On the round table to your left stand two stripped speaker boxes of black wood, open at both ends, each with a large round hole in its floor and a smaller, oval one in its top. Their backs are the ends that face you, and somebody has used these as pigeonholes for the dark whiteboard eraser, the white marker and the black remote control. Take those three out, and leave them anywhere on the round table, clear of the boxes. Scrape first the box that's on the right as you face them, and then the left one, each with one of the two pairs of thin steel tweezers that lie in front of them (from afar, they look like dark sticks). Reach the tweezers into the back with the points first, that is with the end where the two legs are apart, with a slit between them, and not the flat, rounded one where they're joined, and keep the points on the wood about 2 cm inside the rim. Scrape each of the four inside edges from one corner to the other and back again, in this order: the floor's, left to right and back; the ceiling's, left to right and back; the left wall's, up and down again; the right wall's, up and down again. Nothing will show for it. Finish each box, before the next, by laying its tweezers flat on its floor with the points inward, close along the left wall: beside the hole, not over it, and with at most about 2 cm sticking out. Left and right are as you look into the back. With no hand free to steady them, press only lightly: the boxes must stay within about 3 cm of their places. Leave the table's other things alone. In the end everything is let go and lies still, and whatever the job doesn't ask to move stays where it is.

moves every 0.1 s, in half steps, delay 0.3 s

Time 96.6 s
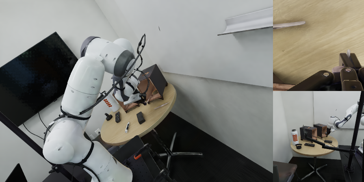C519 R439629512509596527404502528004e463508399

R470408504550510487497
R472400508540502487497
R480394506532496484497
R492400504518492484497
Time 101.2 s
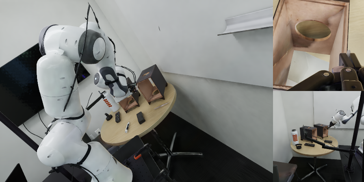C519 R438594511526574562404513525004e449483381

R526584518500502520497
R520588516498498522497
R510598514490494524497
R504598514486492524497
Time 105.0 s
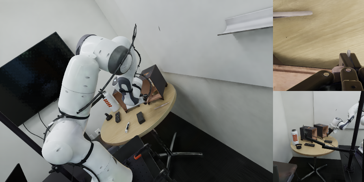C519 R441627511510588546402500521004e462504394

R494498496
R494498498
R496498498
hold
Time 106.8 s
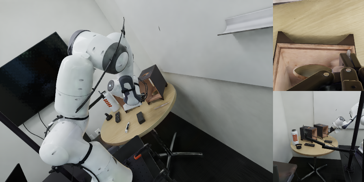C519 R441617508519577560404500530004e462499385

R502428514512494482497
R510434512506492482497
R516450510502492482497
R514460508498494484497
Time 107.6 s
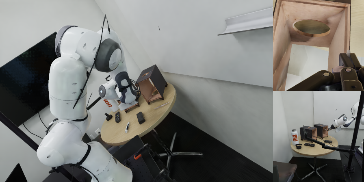C519 R438601509526564573404509527004e459493378

R512488510
R512488510
R510488510
R510488510
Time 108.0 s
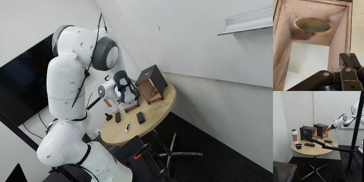C519 R438601508527563572404510526004e457491378

R506492510
R504496506
hold
hold
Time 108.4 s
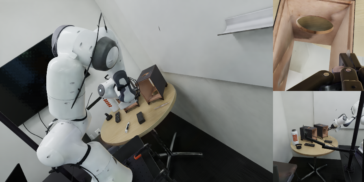C519 R439599509528564572404512526004e457491378

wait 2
R498496496500494496497
R498490490500490492497
R518486488500500508497
R540482485504512524497
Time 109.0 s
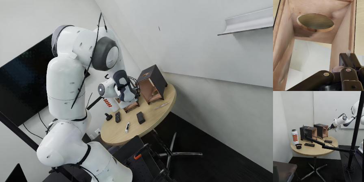C519 R440599510528563572404512526004e457491378

R564480479505522534497
R580480475507528538497
R582480473509530538497
R580482475509530538497
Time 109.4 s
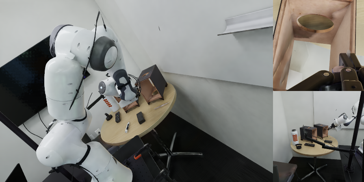C519 R441598508525565572404509525004e457490376

R568486479506526532497
R558490485506522528497
R534502497506514516497
R516512510506508506497
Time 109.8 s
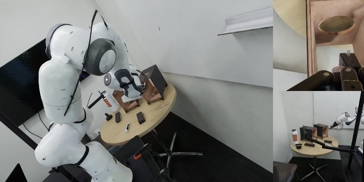C519 R455595503524568569408492539004e458490367

R482514512502500490497
R458514511498492478497
R434512517496484470497
R420510523495478466497
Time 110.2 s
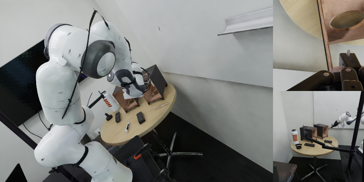C519 R461593501524569569411487544004e458491364

R418508527497476464497
R422506527497476462497
R434504525497478466497
R442502523500482468497
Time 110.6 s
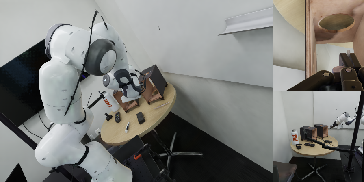C519 R453594504525567570407496538004e458491367

R464508517502490480497
R480512512504494492497
R502526510506502502497
R518540510508508510497
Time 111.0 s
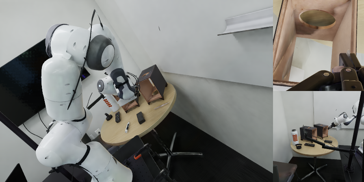C519 R441595509526564572404511525004e456489375

R524566506500506518497
R522586502492502524497
R514592500486498526497
R510598502480494526497
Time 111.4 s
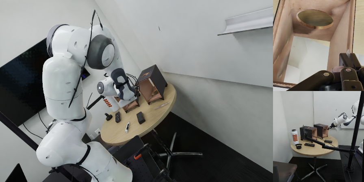C519 R441597509526564572404513524004e456489377

R504594504478492524497
R500588508480490520497
R494568510486492514497
R484562508488494510497
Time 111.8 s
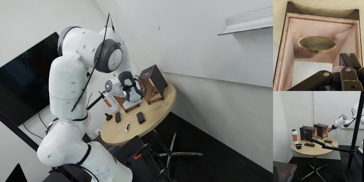C519 R445608507519572567403504524004e460494379

R478560506488494508497
R474560502486496506497
R476558500488496506497
R478554500488496504497
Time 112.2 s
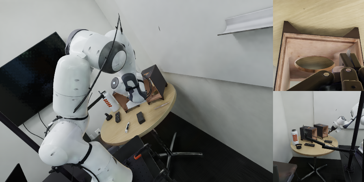C519 R446615507513578562402500521004e461497384

R480552498490496504497
R482546496492496504497e514530518
R482546494492496504497
R480548492490498502497
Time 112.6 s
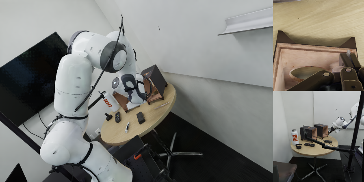C519 R444619508512580558402500520004e461498388

R480548490490498502497
R482544492492498502497
R484540492494500502497
R488538492
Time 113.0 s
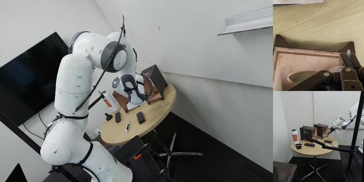C519 R444621508511582556402500520004e461499390

R490538492
R490538492
R490534494
R490524498
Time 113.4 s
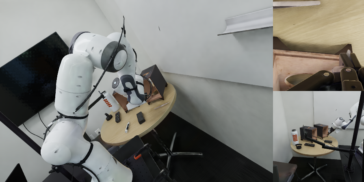C519 R443622508511582556402500519004e461499390

R496512500
hold
R504496502
R504494500
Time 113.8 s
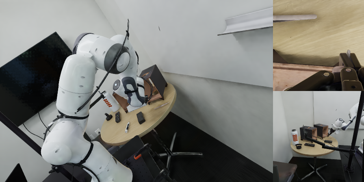C519 R441626507510584554402499520004e462502391

R502494500
R500494498
R500496498
R500496498
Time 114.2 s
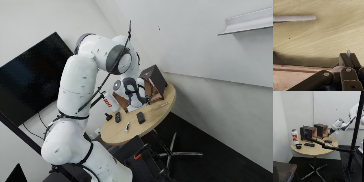C519 R442627508510584554402499520004e463503392

R500496498
R500496498
R500496498
R500496498
R500496498
R500496498
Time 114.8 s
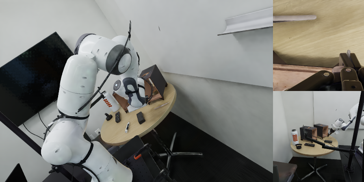C519 R442627508510584554402499519004e462503392

R500496498
R500496498
R500496498
R498498498
R496498498
R496500496
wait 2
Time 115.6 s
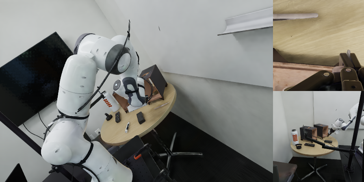C519 R442626508510583554402500519004e462502392

hold
hold
hold
R496516504506500500497
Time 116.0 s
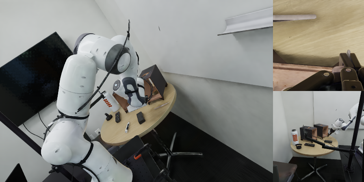C519 R441626507510584554402500519004e462502392

R490534508514502500497
R480540514512502500497
R470544520508502502497
R468536524502502504497
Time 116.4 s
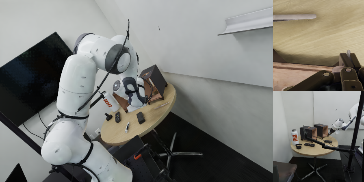C519 R441627507511583555402500519004e462503392

R470528526
R484502510500502500497
R498480496500502496497
R496452494504502498497
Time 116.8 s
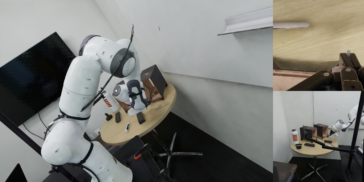C519 R439631508512581558402500520004e465506392

R494432490506500500497
R494414488506502500497
R496404486506502500497
R498396488508502500497
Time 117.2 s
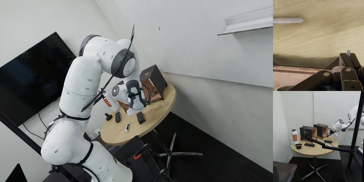C519 R437628508512580559402500520004e464506391

R498392490508502498497
R500392490510502498497
R502394492510502496497
R504404494508502496497
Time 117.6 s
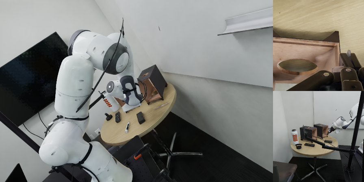C519 R436614508512576563402499520004e461498384

R504414496508502498497
R506432498506502498497
R506448500
R504478516504502502497
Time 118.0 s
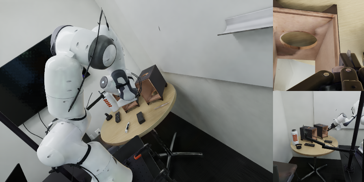C519 R435600507513573568402500520004e456489378

R500500532506502504497
R501532536502498504497
R503558540500496502497
R503580540496496502497
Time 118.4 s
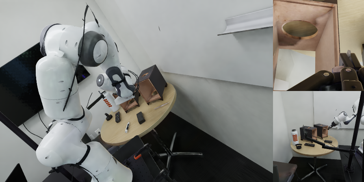C519 R435594507514571569402501520004e452485376

R503590538494498504497
R501576536496498506497e561584537
R501580534496498506497e561588535
R502586532494496504497
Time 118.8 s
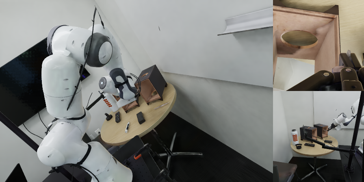C519 R435602507514573567402502519004e454488381

R502578530494496504497
R502578530494496504497
R502572530494496502497
R504570528494496502497
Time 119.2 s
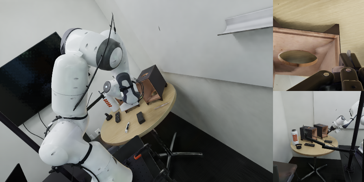C519 R435612508514575564402501520004e458494385

R502564526494496500497
R502550524
R502544520
R504542516496496500497
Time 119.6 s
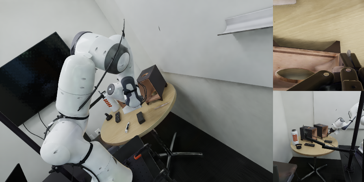C519 R435622509513578561402500520004e462501390

R504542514
R504542514496496502497
R502540514
R502538512494496502497
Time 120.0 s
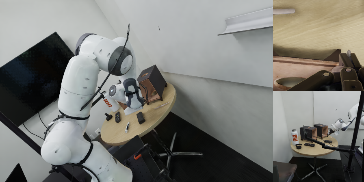C519 R435626509513579560402500520004e463504391

R502536508494498502497
R502530508
R500526510
R500524512
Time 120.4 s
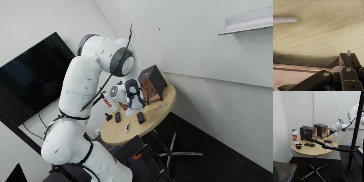C519 R435628508512580559402500521004e464505392

R498522512
R498522512
R498520512
R498516510
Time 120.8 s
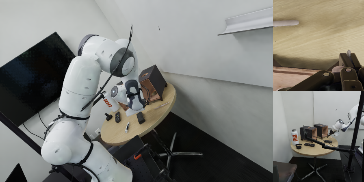C519 R436629508512580558402500521004e464506392

R498510506
R500504504
hold
hold
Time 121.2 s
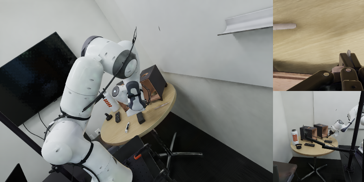C519 R436631509511581557402499520004e465508393

R502498496
R502498496
R502498496
R502498496
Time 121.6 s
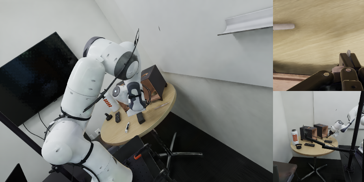C519 R436632510511581557402499519004e466510393

R502498496
R502498496
R502498496
R500498496
R500498496
R500498496
R500498496
R500498496
R500498496
R500498496
R514484484498510498497
R528470472498520496497
R549462463498534498497
R565456459500544498497
R569478467506546502497
R566502479512544504497
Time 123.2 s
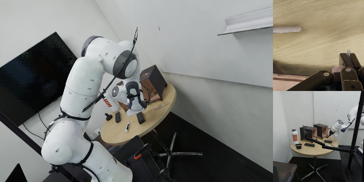C519 R438631508515582555403501525004e465508392

R556516487512536506497
R550520497510528506497
R536518505508514510497
R524514514508502510497
